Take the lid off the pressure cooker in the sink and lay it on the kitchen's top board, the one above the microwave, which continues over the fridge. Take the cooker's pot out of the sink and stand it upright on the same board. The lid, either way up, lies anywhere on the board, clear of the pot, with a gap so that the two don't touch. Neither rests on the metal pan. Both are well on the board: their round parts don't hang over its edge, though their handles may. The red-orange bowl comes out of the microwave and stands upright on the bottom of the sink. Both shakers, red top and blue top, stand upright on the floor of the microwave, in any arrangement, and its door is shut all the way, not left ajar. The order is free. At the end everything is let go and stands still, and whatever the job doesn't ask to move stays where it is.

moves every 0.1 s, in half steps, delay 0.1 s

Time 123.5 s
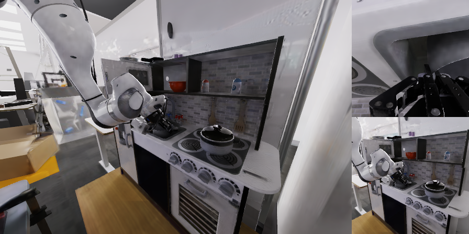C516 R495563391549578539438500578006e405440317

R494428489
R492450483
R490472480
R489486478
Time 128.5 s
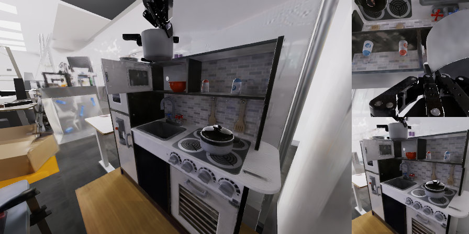C516 R497460369543577546428498570006e379411262

R617416590496492501493
R638472611497492502493
R651514625497492502493
R643536618497494502493
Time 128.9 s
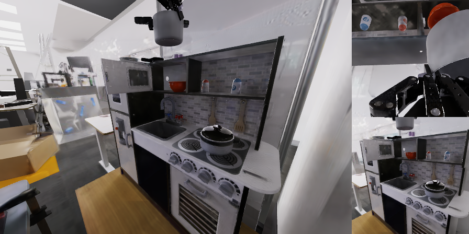C516 R510443381542577548425499567006e392414273

R629542606497494502493
R596534578
R569522556
R545516536
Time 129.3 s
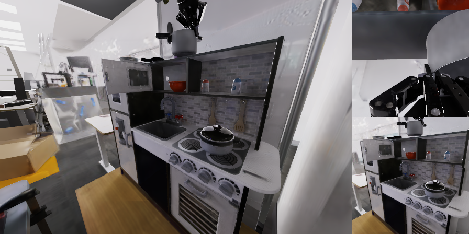C516 R525451394540578548424499565006e409422287

R531512524
R517506512
R509500506
hold
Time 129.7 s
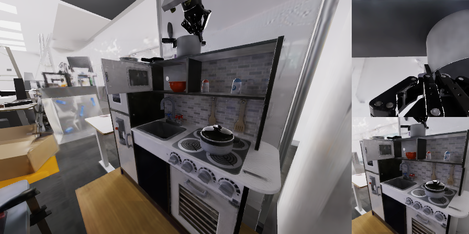C516 R531454400540578549424499565006e415427292

hold
R502500496
R501500494
R501498494
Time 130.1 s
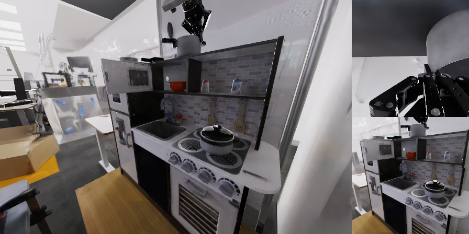C516 R531454400540578549424499565006e415428293

R502498496
R502498496
R503500498
hold
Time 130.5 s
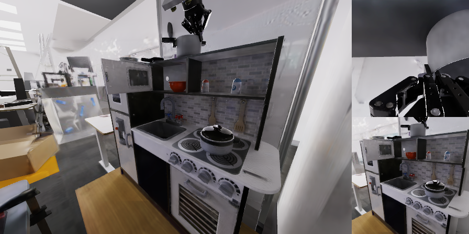C516 R531454400539578548423499564006e415428293

hold
hold
hold
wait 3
R500500497499500498529
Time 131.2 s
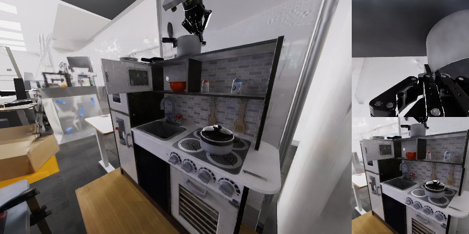C516 R531454400539578548423498564006e416428293

R500500497499500498529
R500500497499500498528
R500502497499500498519
R489476486498500501510
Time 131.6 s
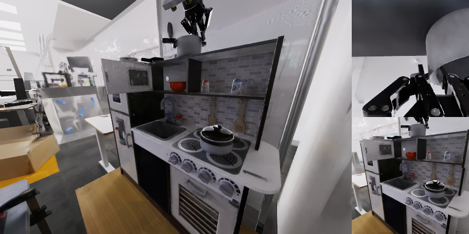C516 R531454400539578548423499564031e416428293

R479450476
R453424458499498498500
R428408444
R385428433500492493500
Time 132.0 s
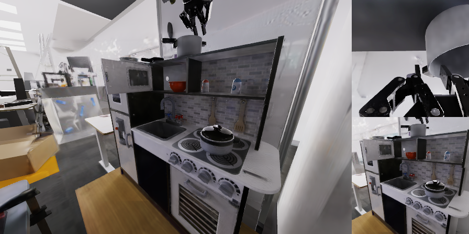C516 R530449398540578549423499564036e415427292

R348458427500488490500
R336532435499482486500
R335592443500478483500
R351652454500476483500
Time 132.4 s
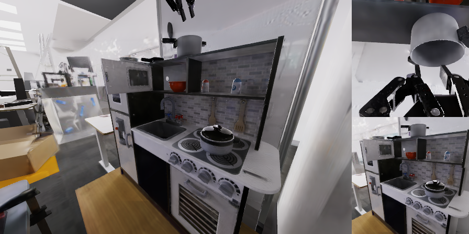C516 R514436393542574553419505558036e400417281

R364694459499474486500
R388708477499474486500
R404698492501476484500
R431676521501476484500
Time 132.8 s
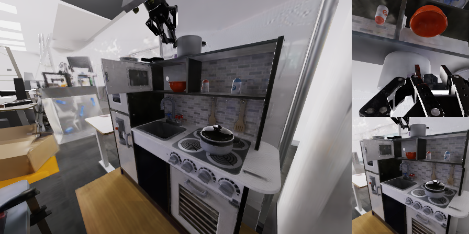C516 R498457392540572557412511547036e388413272

R452660546501478484500
R475626554500482487500
R495600556502486489500
R506560535502494493500
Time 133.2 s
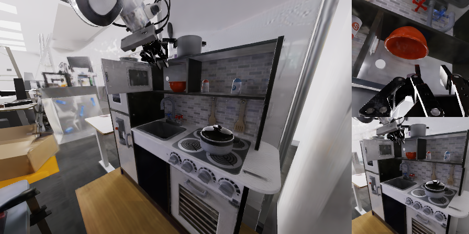C516 R487484399536570562408519533036e389414276

R510528517
R512504506
R511492502
R507492500
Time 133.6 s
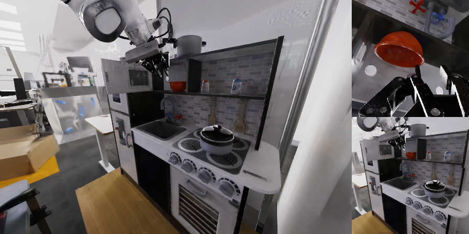C516 R488491403536569563407521530036e393415281

R506494498
R506498498
hold
hold
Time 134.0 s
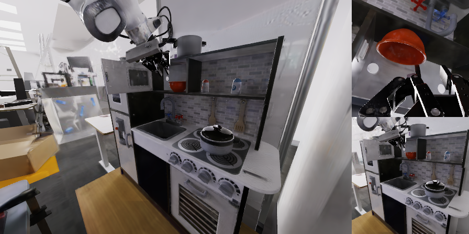C516 R488489403537568563407521532036e393415281

hold
hold
hold
hold
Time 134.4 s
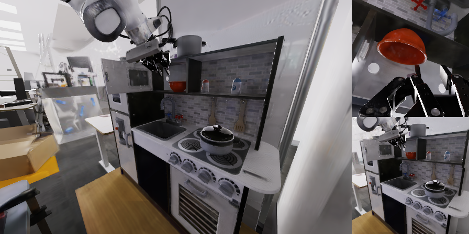C516 R489489403537568564408520532036e393415281

hold
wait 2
R510524517500494500500
R524546535500488500500
R533560550500488500500
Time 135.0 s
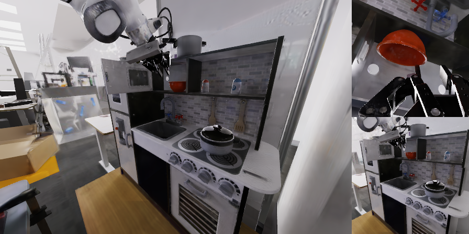C516 R489491403536568564407521531036e394416282

R540562563500492500500
R540552563
R536542558
R525522544
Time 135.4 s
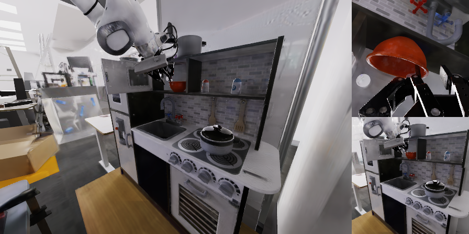C516 R492500408534569564406521527036e399419288

R517506530
R512494519503500500464
R508488511503500500464
R506488508503500500467
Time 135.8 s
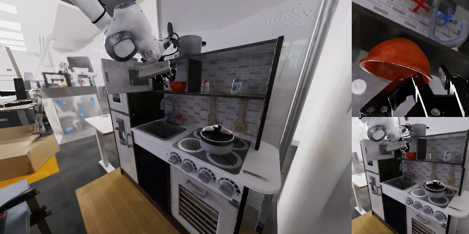C516 R494504413534569564406521527033e403422292

R504492505501500502477
R502498503501500502486
R501504502498500501491
R492490493498500501491
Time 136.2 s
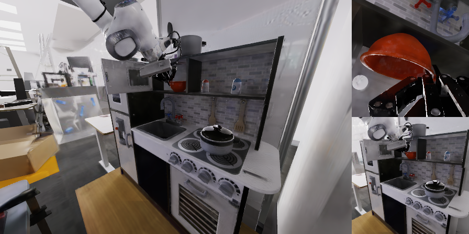C516 R495502414534568565406521527008e403422292

R486476485498498501491
R482466479
R476458471
R476466471
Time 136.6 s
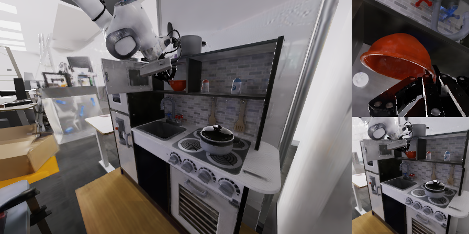C516 R495500414534567566406522527008e403422292

R477480472
R480494473
R481502474
R484504475496502505491
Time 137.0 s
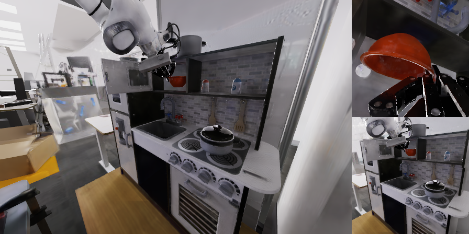C516 R494496413534567566406522526008e401421290

R485502476
R486498478
R488496484
R493496490
